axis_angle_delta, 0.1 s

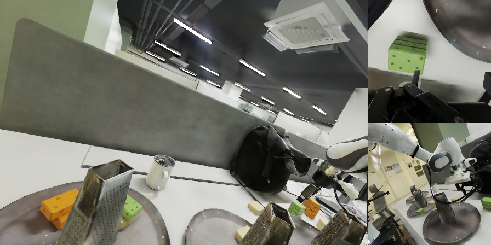R 608 -365 103, 21 1 -98, -20 98 -4, 86. Camera 312 513 346, 88 -45 -16, -37 -86 36

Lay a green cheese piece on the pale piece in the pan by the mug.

position: 1.3 -3.0 -0.7; rotation: 0.35 -0.07 -0.93 6.5; gripper: 8.5
